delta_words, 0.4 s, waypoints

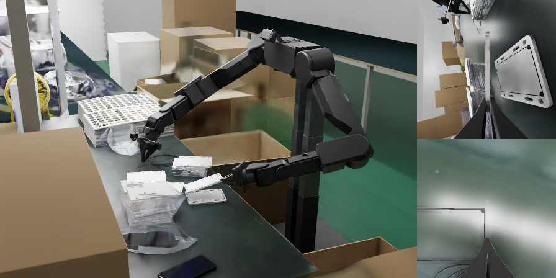R -282 808 1952, -32 90 -29, -66 0 75, 0. L 55 753 1622, -87 32 39, 29 95 -13, 5. Camera 836, 0 34 94, 100 0 0

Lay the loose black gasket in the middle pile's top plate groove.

R right 0 L down 7 near 8 tipaway 0 close 4
